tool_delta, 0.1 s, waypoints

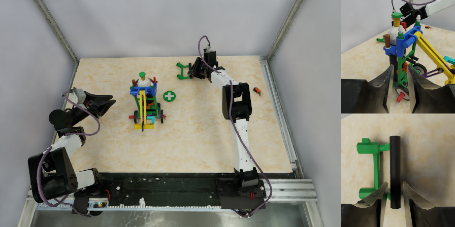R 84 922 786, -41 59 70, 82 57 0, 24. L -270 699 469, 81 -14 57, 58 0 -82, 23. Camera 946, -3 87 49, 100 4 0

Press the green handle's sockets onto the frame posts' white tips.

R501500500500501500499 L501501500500500501499
